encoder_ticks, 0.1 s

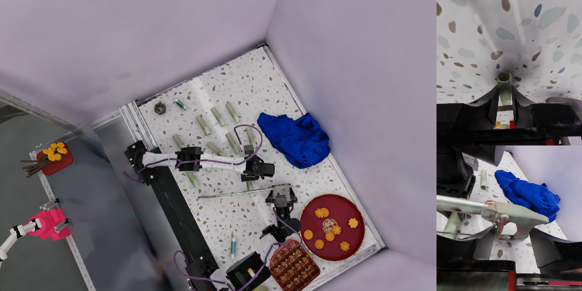R joints 4 116 56 44 -55 -33, 472 -141 100, 50 85 -16, 84 -43 34, 72. L joints -38 146 132 -74 -2 -104, 380 -29 19, 3 1 -100, 91 -41 2, 25. Camera 219 -13 1434, 9 13 -99, 84 -54 0
2097,3362,2684,2549,1426,1674,72,1617,3710,3547,1200,2026,869,25

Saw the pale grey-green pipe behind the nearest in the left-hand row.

2078,3388,2740,2486,1417,1631,30,1609,3710,3535,1222,2032,860,0
